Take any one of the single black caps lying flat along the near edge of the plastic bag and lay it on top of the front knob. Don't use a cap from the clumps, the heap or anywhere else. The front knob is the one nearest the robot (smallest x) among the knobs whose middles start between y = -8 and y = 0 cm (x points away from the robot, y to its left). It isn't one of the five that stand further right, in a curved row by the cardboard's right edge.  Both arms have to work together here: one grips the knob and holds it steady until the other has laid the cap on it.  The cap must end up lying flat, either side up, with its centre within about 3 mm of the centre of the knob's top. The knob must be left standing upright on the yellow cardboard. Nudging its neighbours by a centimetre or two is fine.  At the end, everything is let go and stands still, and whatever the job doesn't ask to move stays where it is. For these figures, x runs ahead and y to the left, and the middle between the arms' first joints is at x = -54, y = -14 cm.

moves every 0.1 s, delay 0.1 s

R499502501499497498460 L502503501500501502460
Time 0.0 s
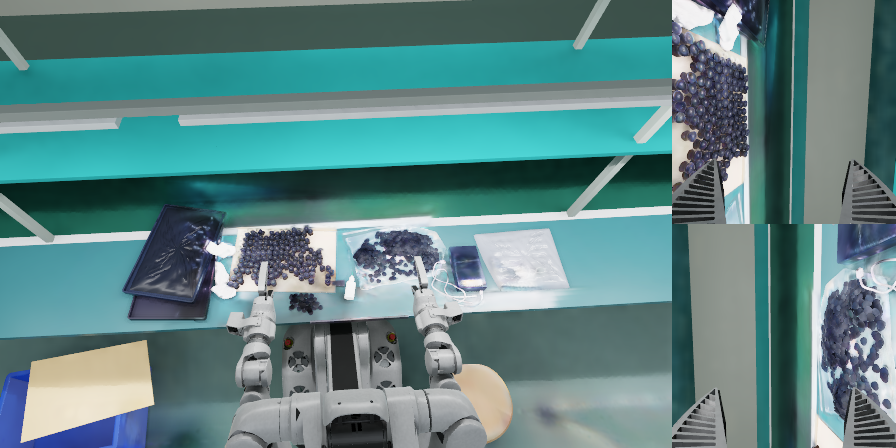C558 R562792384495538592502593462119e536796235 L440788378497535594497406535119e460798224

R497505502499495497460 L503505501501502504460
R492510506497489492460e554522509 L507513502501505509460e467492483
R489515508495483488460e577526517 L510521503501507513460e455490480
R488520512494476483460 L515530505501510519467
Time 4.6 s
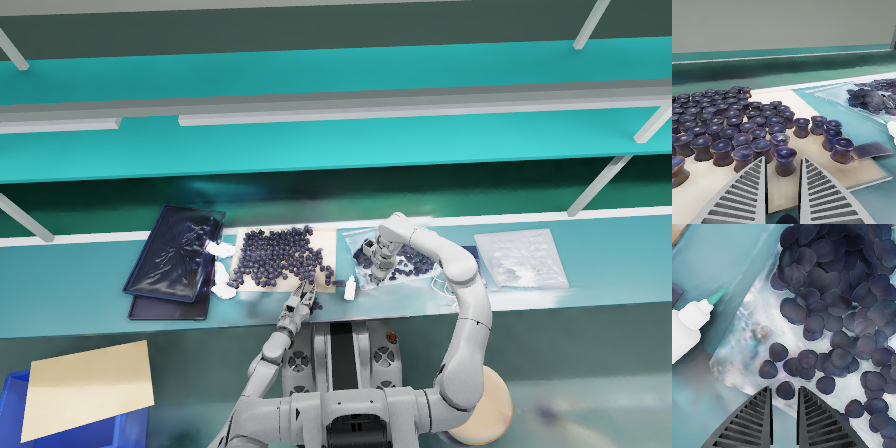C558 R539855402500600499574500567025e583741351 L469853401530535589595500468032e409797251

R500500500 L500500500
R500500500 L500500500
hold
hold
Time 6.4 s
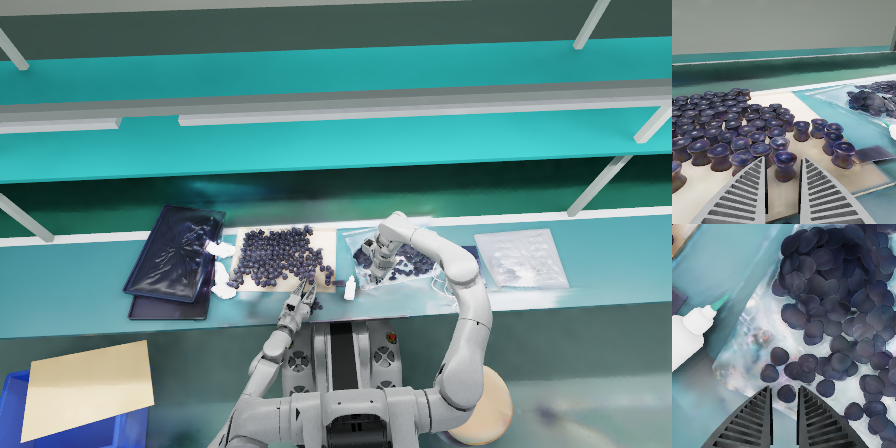C558 R538854403500600500575500567025e583742350 L470853402530534589595500468032e409798252

hold
R501501500
R501502499
R501502499
R501502500e498488502
Re497485503
R500500500
R500500500
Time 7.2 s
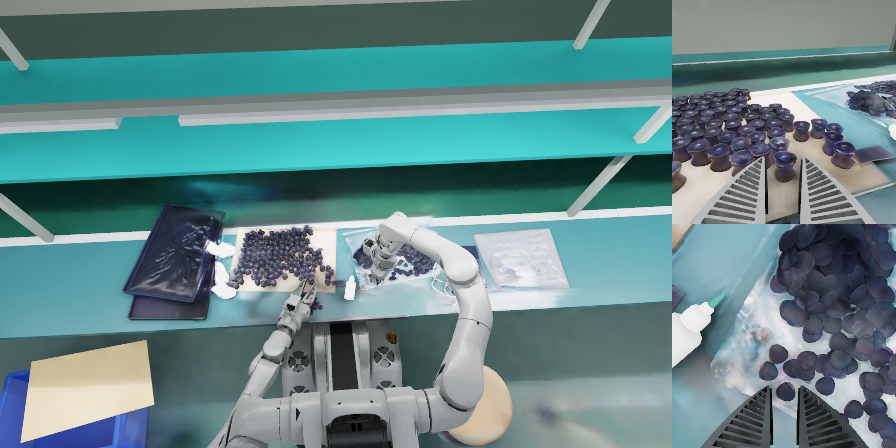C558 R538855403500600500575500566025e583742350 L470853402530534589595500468032e409798252

R502502498
hold
hold
hold
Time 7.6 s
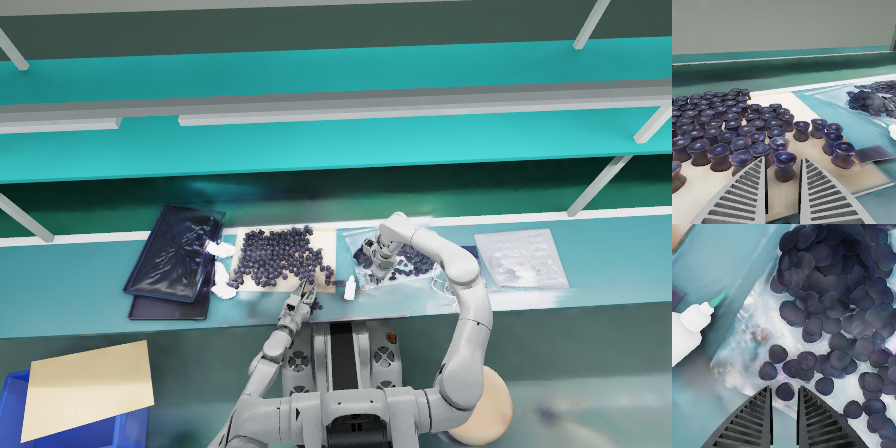C558 R539855403500600500574500567025e583743350 L470853402530534589595500468032e409798252

R499500500
R499501500
hold
R499501500e498488502
Re497485503
R500500500
R500500500
R502503497
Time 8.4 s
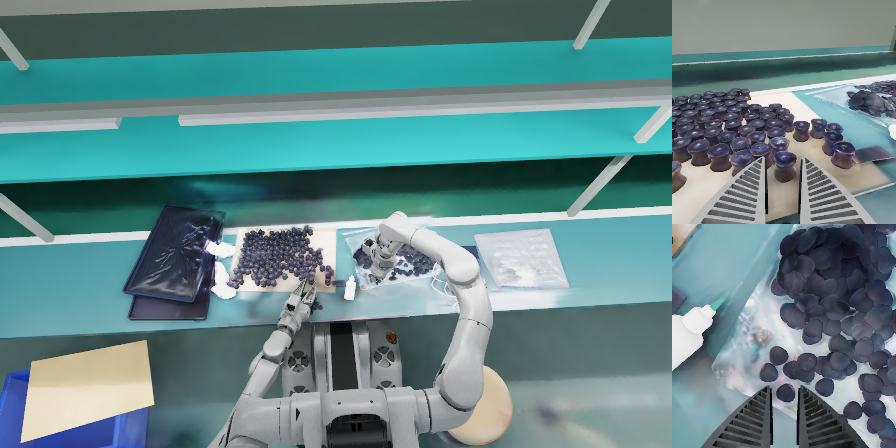C558 R538854403500600500575500567025e583742350 L470853402530534589595500468032e409798252

hold
hold
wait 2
R500498501499501499500
R500497501
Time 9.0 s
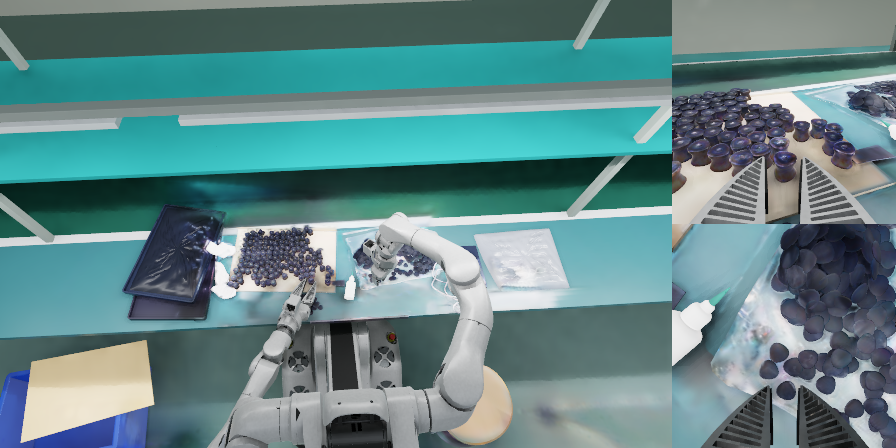C558 R539855403500600500575500567025e583742350 L470853402530534589595500468032e409798252

R499497501498500498500
R500496502497500498500e484486506
R501497503e489486505
R498493507
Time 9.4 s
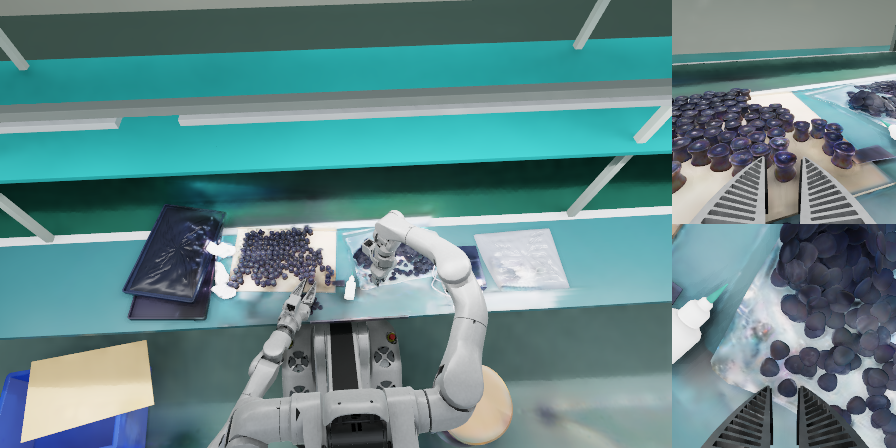C558 R539855402502600496575501566025e579741352 L470853402530534589595500468032e409798252

R498496505
R500498503
R500498503
R500498503
R500498502
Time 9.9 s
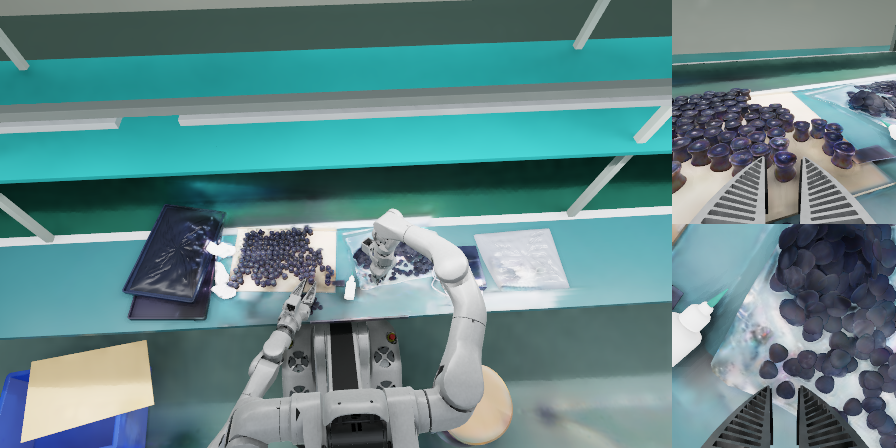C558 R539854403503600497575500566025e578740352 L470853402530534589595500468032e409798252

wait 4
R500501500
R500502500
R500503500
R500504500e499490501
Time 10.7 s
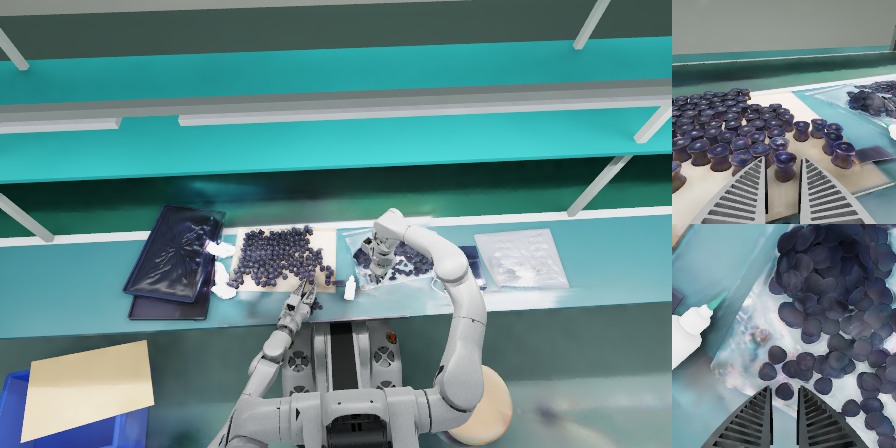C558 R539854403502600497575500566025e578739352 L470853402530534589595500468032e409798252

R500504499e499488501
R497499503
R497501502
R498502500
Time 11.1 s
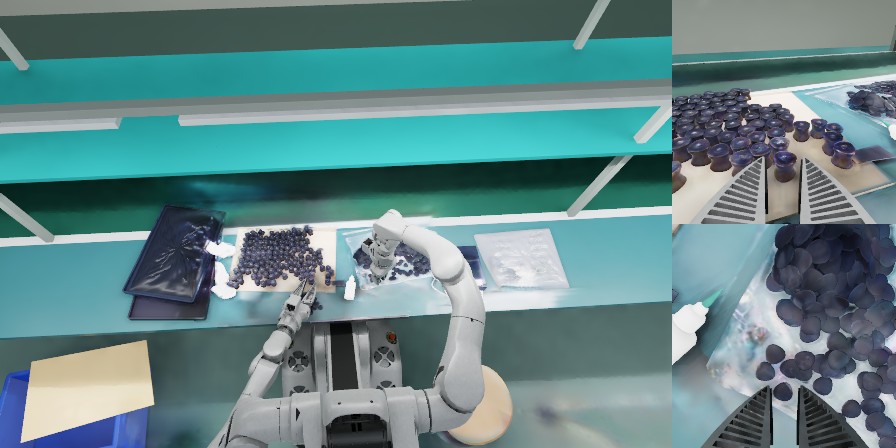C558 R539855403503600497575500566025e577736353 L470853402530534589595500468032e409798252

R499501500e500494500
Re500494500
hold
hold
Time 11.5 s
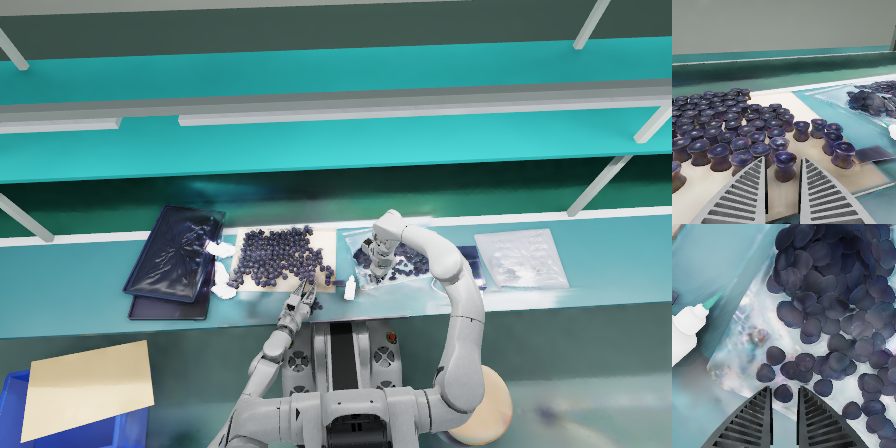C558 R539855403503600497575500566025e577735353 L470853402530534589595500468032e409798252

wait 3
R499502499
R499502499
R499502499500500500495 L500500500500500500495
R499502499500500500495 L500500500500500500495
R499502499500500500495 L500500500500500500495
R499502498500500500495 L500500500500500500495
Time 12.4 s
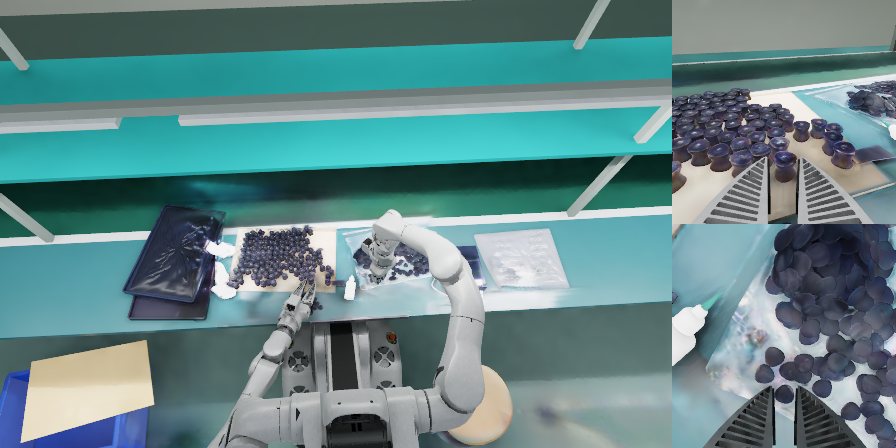C558 R539855404503600497575500566019e576735353 L470853402530534589595500468026e409798252

R499502498500500500495 L500500500500500500495
R499502498500500500495 L500500500500500500495
R499502498500500500495 L500500500500500500495
R500501498499500501495 L500500500500500500495
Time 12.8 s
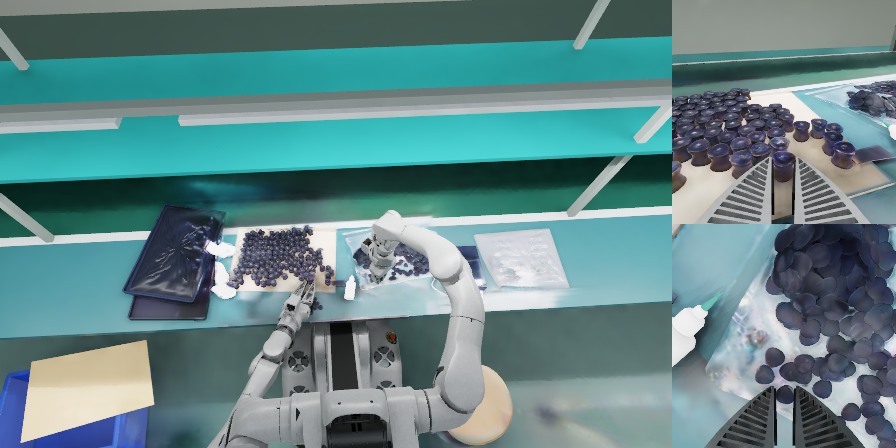C558 R539855404503600498575499566017e577735353 L470853402530534589595500468018e409798252

R500501498499500501508 L500500500500500500495
R499502498 L500500500500500500495
R499502498 L500500500500500500508
R500502498
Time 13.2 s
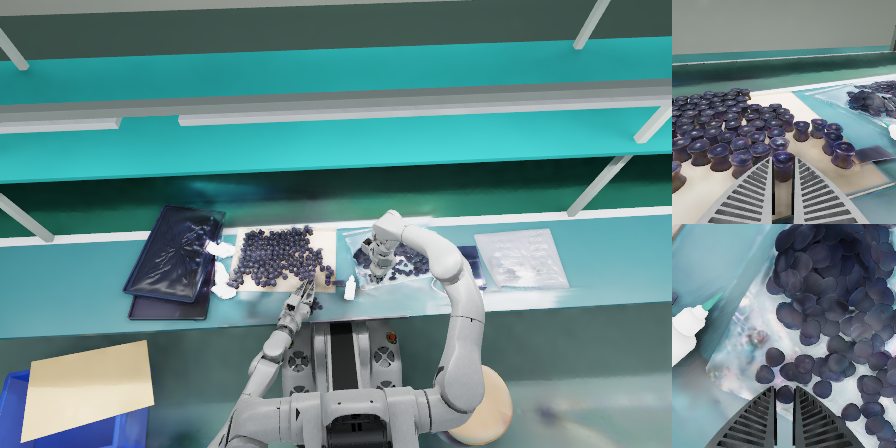C558 R539855404503600498575500566017e577735353 L470853402530534589595500468018e409798252

R500502498
R500502498
R499502498
R499502498
R500502498
R500501498
R500502498
R500502498
R500501498
R500502498
R499502498
R500501498
R499498498
R499494498
R494485497
R491477498501500500500
